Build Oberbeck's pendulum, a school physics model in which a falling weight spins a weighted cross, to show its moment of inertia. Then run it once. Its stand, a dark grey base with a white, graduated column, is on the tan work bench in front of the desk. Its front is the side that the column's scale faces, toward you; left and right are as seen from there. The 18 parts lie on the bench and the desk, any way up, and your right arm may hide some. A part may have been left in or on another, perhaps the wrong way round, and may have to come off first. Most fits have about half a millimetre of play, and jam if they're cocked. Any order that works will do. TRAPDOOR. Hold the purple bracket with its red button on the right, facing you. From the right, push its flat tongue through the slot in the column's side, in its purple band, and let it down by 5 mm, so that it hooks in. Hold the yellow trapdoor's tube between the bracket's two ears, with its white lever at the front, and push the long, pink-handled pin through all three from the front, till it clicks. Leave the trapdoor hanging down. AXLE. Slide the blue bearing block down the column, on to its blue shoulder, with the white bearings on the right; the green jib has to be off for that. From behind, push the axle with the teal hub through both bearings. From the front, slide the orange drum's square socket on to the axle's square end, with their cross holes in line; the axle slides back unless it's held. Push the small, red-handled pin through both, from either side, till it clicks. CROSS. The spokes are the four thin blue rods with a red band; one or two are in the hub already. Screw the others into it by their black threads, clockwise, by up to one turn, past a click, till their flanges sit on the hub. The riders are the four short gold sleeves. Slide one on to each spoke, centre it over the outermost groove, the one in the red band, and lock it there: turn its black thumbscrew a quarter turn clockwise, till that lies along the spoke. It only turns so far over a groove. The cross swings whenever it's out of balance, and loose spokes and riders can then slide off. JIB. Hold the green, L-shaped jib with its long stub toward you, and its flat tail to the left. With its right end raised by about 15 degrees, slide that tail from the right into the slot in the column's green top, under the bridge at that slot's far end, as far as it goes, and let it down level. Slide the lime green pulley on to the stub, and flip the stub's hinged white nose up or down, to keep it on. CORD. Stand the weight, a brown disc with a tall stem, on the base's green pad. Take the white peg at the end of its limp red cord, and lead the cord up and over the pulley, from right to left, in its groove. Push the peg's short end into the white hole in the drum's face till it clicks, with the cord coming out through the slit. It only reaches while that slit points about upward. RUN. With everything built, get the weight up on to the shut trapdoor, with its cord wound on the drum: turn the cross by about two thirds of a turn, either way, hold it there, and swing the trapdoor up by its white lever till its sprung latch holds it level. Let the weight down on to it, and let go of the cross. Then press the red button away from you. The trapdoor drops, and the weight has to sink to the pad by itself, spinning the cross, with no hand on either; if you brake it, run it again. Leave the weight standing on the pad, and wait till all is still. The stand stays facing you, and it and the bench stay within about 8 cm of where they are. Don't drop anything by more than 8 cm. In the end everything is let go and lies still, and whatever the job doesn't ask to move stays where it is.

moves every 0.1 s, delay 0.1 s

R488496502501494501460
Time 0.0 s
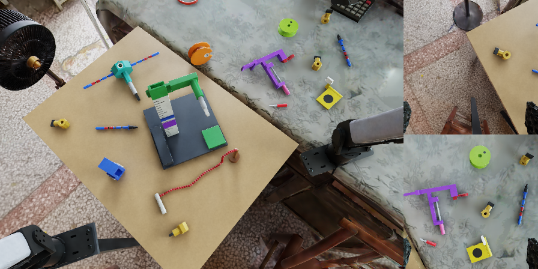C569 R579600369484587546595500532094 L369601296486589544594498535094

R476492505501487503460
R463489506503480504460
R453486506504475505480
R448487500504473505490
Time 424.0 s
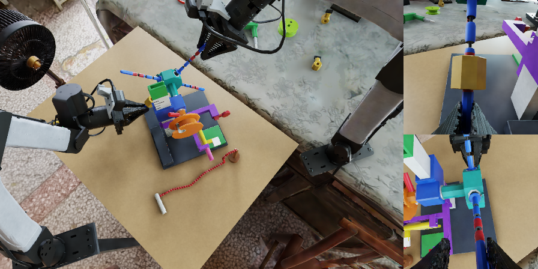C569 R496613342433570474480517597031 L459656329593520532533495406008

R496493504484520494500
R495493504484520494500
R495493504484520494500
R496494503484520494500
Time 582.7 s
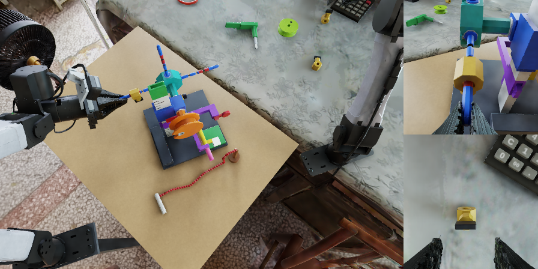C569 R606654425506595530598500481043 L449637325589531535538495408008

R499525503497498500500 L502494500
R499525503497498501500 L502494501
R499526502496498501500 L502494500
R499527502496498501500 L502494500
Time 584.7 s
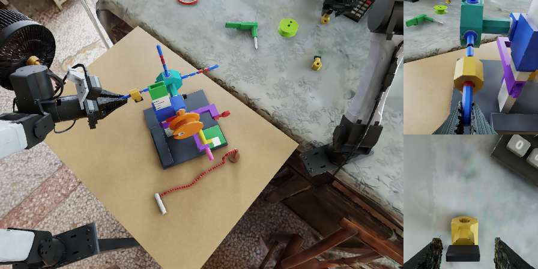C569 R606665425505597525598499483043 L449637325589531535538495408008

R500496502 L502494501
R500498500 L502494501
L502494501
R500499499500500501491 L502494500
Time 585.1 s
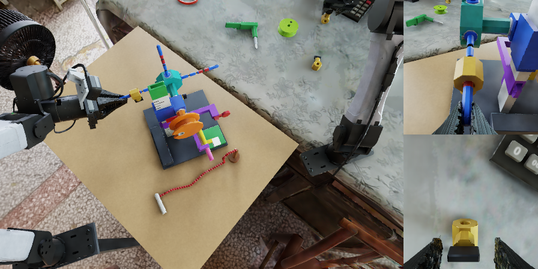C569 R607664426505597526598499483043 L449637325589531535538495408008

R500499500500500501491 L502494500
R499499500500500500482 L502494501
R499499500500500500482 L502494501
R500499499500500500482 L502494501
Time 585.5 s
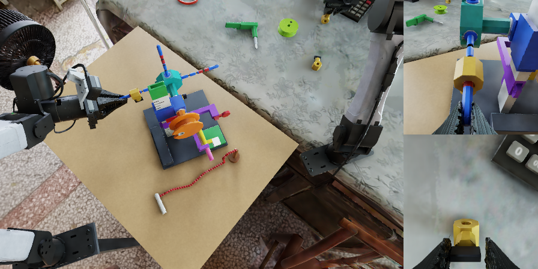C569 R606664426505597526598500483021 L449637325589531535538495408008

R501499499500501500486 L502494501
R500499499500500500486 L502494501
R500499499500500500491 L502494501
R500499499500500500491 L502494501
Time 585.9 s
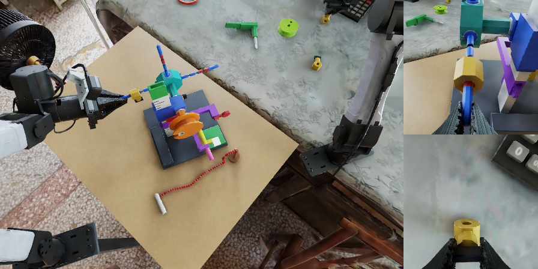C569 R606664426505597526598500483021 L449637325589531535538495408008

R500499499500500500491 L502494501
L502494500
L502494501
L502494501
L502494501
L502494501
L502494501
L502494501
R500489497 L498501500499499500500
R500479494499500500490 L495509500496498502500
R496464494 L495509500496498502500
R493450495500498500490 L495508500497498501500
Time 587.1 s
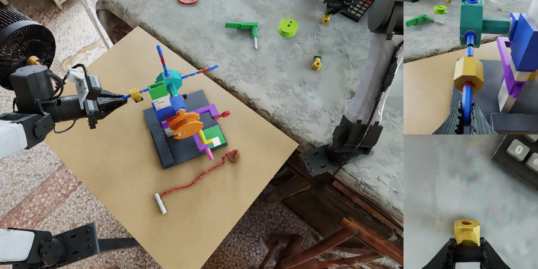C569 R606663424504597523599500483021 L449637325589531534538496407008

R494454498 L496508499496498501500
R488455504505497499490 L496507499496498501500
R480458508507495499490 L496508499496498501500
R477459512509494499490 L496507499496498501500
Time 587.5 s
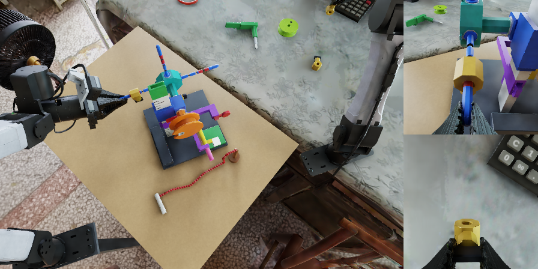C569 R605653426504597526599500484021 L449637325589531534537496407008

R469459516512492499490 L497507499496498501500
R465459517514492499490 L497507499496498501500
R462457520516491499490 L497507499496498501500
R469460520516493499490 L498507498496498501500
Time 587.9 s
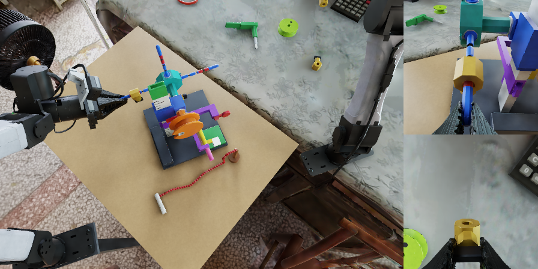C569 R595647429502595532600500492021 L449638325589531534538495407008

R467461520517493500490 L498506498497498501500
R465461520517492500490 L498506499497498501500
R460460519518491500490 L498505499497498501500
R467466516516493500490 L498504500
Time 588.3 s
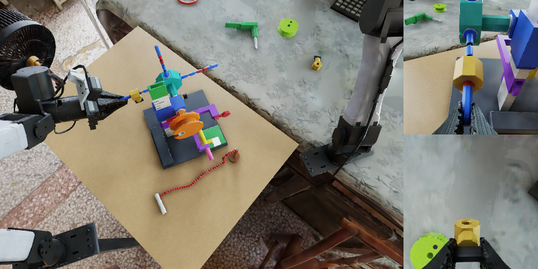C569 R585640432499591542600501500021 L449638325589532534538494408008

R465467514516493501490 L498504500
R465469512516492501490 L498503500
R459468512517491502490
R466470511515493501490
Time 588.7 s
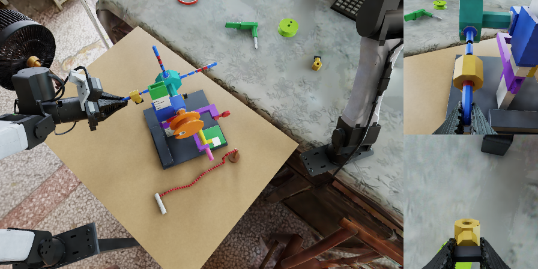C569 R575636434495587549600501507021 L449639324588533534538493408008

R463467511516492502490
R462465510517492503490
R457464507518491503490
R464466507516493503490
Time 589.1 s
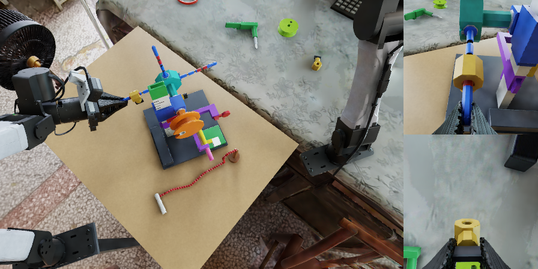C569 R564632434490583555599501515021 L449639324588533534539493408008

R463464507516493504490
R462463506517492504490
R457463503518491505490
R464466503516493504490
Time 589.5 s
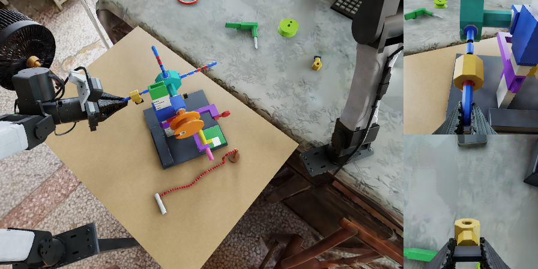C569 R553628433484578560597502523021 L449639324588533534539493408008

R462463502517492505490
R462461501518492506490
R457460498519491506490
R464462500517493506490
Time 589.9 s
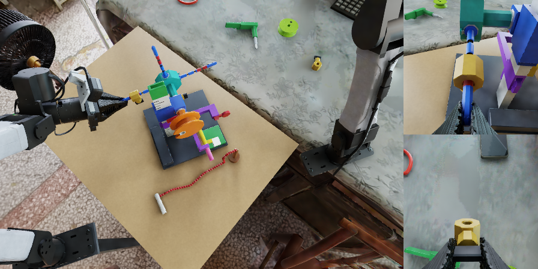C569 R545625431479574564596502529021 L449639324588533534539493408008

R463459499517492507490 L501496501502501500500
R463459497518492507490 L503493501503502499500
R458458492518491508490 L504491501504503499500
R464460494517493507490 L504491501504503499500
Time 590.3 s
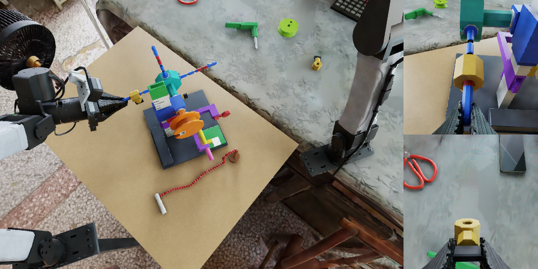C569 R534622428472568568593502537021 L449639324588533534539493408008

R463458493517492508490 L504491501504502499500
R464457492518492509490 L504491501504502499500
R460456487518491509490 L504491501504502499500
R466459491517493509490 L504491501504502499500
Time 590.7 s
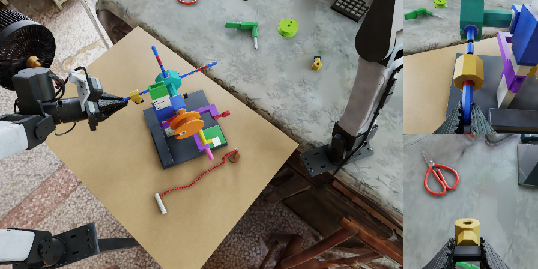C569 R523617423463561570589502545021 L449639324588533534539493408008

R465456489517493510490 L504491501504502499500
R466456486518492510490 L504491501504502499500
R462454481518491511490 L504491501504502499500
R469456486516493510490 L504491501504502499500
